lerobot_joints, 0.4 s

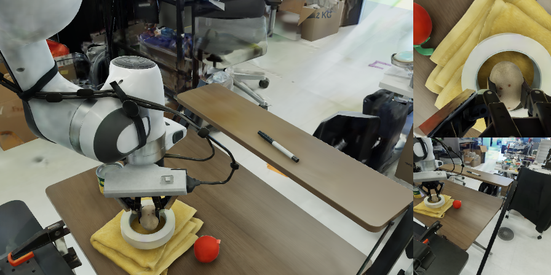R joints 1 36 8 -128 -14 163 -36, 515 107 55, -1 2 -100, -83 56 2, 30. Camera 252 -408 638, 52 64 -56, 78 -63 0
{"j1.pos": 0.8, "j2.pos": 36.1, "j3.pos": 8.3, "j4.pos": -127.6, "j5.pos": -13.6, "j6.pos": 163.4, "j7.pos": -35.6, "grip.pos": 34}

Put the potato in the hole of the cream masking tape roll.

{"j1.pos": 2.1, "j2.pos": 35.5, "j3.pos": 7.0, "j4.pos": -128.9, "j5.pos": -16.2, "j6.pos": 164.7, "j7.pos": -33.2, "grip.pos": 0}
